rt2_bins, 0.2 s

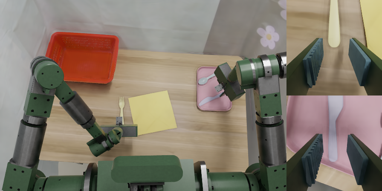R 430 -370 65, 1 1 -100, 92 39 1, 31. L 268 104 54, 34 -1 -94, 0 -100 1, 33. Camera 1 14 1176, 35 -1 -94, -2 -100 0

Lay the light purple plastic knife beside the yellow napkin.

0 127 128 125 128 128 128 167 128 128 128 128 128 128 158
